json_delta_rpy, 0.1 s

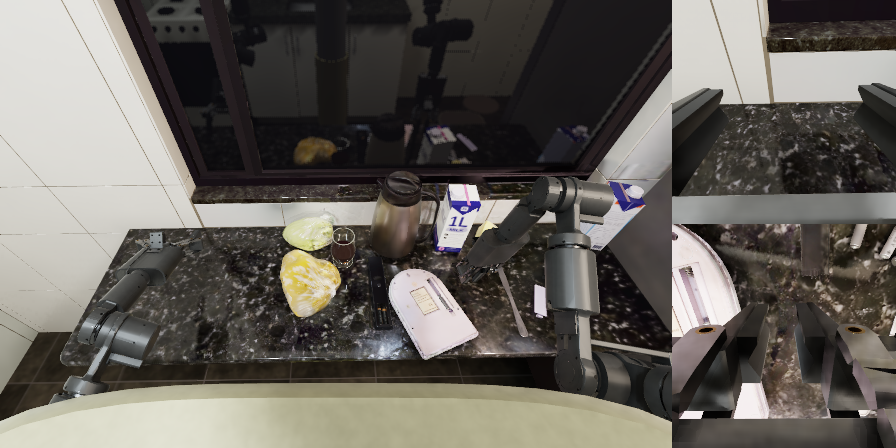R 565 -343 88, 14 3 -99, 18 -98 0, 17. L 651 403 161, 91 3 -40, 3 -100 0, 78. Base. Camera 118 -2 795, 67 0 -75, 0 -100 0

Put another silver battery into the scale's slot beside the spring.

{"right": {"position": {"x": 4.7, "y": -3.6, "z": 0.0}, "rotation": {"roll": 0.0, "pitch": -0.1, "yaw": -0.8}, "grip": 0.25}}
